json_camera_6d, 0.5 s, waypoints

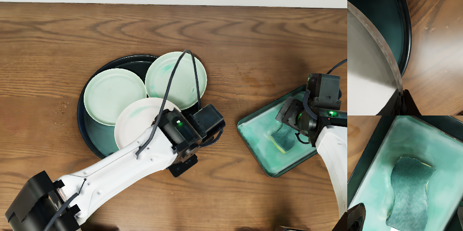R 332 11 839, 21 -1 98, 85 49 -18, 84. L -7 97 786, -8 23 97, 58 80 -14, 3. Camera 901, 1 -35 -94
{"right": {"position": [0.332, 0.011, 0.839], "rotation": [0.474, -0.873, -0.114, 0.855, 0.487, -0.178], "gripper": 0.084}, "left": {"position": [-0.007, 0.097, 0.786], "rotation": [0.811, -0.550, 0.200, 0.579, 0.802, -0.144], "gripper": 0.003}}

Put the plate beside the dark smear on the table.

{"right": {"position": [0.332, 0.011, 0.839], "rotation": [0.474, -0.873, -0.115, 0.855, 0.487, -0.178], "gripper": 0.084}, "left": {"position": [-0.211, 0.053, 0.806], "rotation": [0.827, -0.518, 0.219, 0.543, 0.836, -0.072], "gripper": 0.000}}
